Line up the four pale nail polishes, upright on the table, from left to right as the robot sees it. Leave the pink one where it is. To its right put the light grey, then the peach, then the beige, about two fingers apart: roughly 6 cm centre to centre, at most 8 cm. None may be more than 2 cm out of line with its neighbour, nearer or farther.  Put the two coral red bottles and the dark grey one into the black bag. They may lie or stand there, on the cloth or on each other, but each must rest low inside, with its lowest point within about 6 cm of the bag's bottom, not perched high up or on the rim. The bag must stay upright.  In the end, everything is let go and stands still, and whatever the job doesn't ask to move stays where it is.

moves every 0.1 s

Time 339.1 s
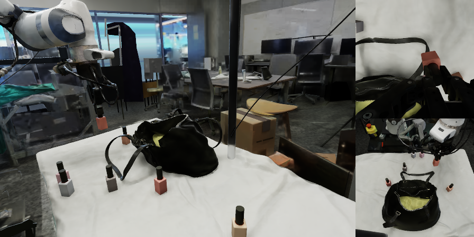C519 R429554426507600496446507584017e381444326

R531495499496497503490
R535500501496496503490
R543502502495496502490
R536504503496497502490
R539507503496497502490
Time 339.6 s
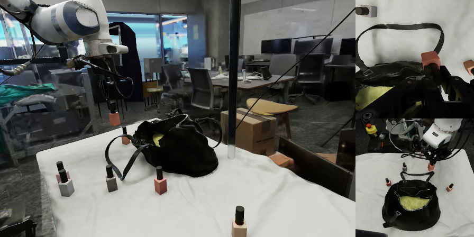C519 R441551425507600494446509584017e385446328

R542509503496496501490
R547510502495496501490
R537509502496496502490
R539511503496496502490
R542513503495496501490
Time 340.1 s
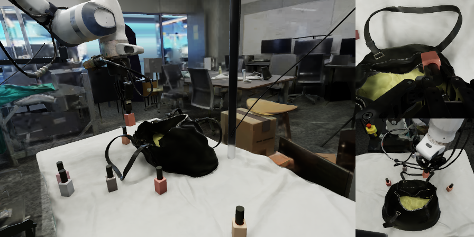C519 R455553425509599492445512583017e391449332

R547514502495496501490
R537513502496497501490
R539516502496497502490
R541518501495497501490
R546520500495496501490
